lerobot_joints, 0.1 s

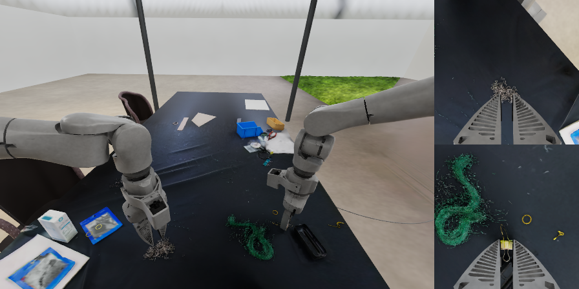R joints 42 -50 -133 -109 101 -61 -5, 283 -242 27, 1 1 -100, 77 -64 0, 24. L joints -31 71 115 -143 5 23 -77, 200 189 93, 0 0 -100, -66 75 0, 22. Base. Camera -118 22 589, 87 -3 -50, -3 -100 1
{"right_j1.pos": 42.0, "right_j2.pos": -50.3, "right_j3.pos": -132.8, "right_j4.pos": -109.3, "right_j5.pos": 100.7, "right_j6.pos": -61.0, "right_j7.pos": -4.7, "right_grip.pos": 20, "left_j1.pos": -31.1, "left_j2.pos": 71.5, "left_j3.pos": 115.5, "left_j4.pos": -142.9, "left_j5.pos": 4.9, "left_j6.pos": 22.6, "left_j7.pos": -77.0, "left_grip.pos": 18, "forward.pos": 0.0, "left.pos": 0.0, "turn_left.pos": 0.0}

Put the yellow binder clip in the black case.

{"right_j1.pos": 45.5, "right_j2.pos": -51.0, "right_j3.pos": -133.2, "right_j4.pos": -112.8, "right_j5.pos": 89.9, "right_j6.pos": -62.8, "right_j7.pos": 6.6, "right_grip.pos": 14, "left_j1.pos": -31.1, "left_j2.pos": 71.5, "left_j3.pos": 115.5, "left_j4.pos": -142.9, "left_j5.pos": 4.9, "left_j6.pos": 22.6, "left_j7.pos": -77.0, "left_grip.pos": 18, "forward.pos": -0.3, "left.pos": -0.2, "turn_left.pos": 0.0}
